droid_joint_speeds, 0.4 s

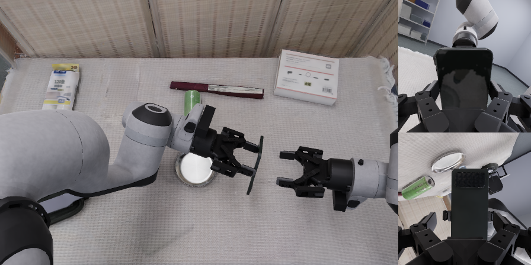R joints -26 10 1 -144 73 96 5, 426 -195 185, 20 95 -23, -86 28 42, 85. L joints 9 29 -27 -121 -75 105 75, 443 -124 195, -32 -94 -13, -87 24 42, 72. Camera 226 -1 861, 40 1 -92, 0 -100 -1

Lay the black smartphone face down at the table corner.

[0.00, 0.00, 0.00, 0.00, 0.00, 0.01, -0.01, 0.00, 0.02, 0.08, 0.00, 0.05, -0.04, -0.09, 0.01, 0.62]
